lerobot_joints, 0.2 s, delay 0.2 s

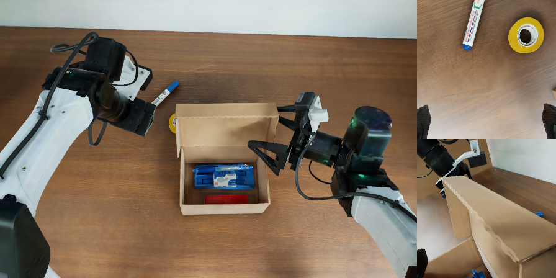R joints -3 85 40 23 -67 -5, 349 -105 213, 40 90 -15, 86 -43 -28, 98. L joints -9 103 84 -52 4 11, 404 170 142, 31 -13 -94, -36 -93 1, 84. Camera 58 6 811, 40 -1 -91, 3 -100 2
{"right_j1.pos": -2.6, "right_j2.pos": 84.7, "right_j3.pos": 39.7, "right_j4.pos": 22.7, "right_j5.pos": -66.6, "right_j6.pos": -4.7, "right_grip.pos": 100, "left_j1.pos": -9.3, "left_j2.pos": 102.6, "left_j3.pos": 84.0, "left_j4.pos": -51.8, "left_j5.pos": 4.4, "left_j6.pos": 11.2, "left_grip.pos": 86}

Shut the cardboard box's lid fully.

{"right_j1.pos": -2.1, "right_j2.pos": 70.0, "right_j3.pos": 34.9, "right_j4.pos": -1.6, "right_j5.pos": -62.1, "right_j6.pos": -33.9, "right_grip.pos": 100, "left_j1.pos": -14.3, "left_j2.pos": 106.9, "left_j3.pos": 89.6, "left_j4.pos": -51.4, "left_j5.pos": 2.3, "left_j6.pos": 6.2, "left_grip.pos": 87}
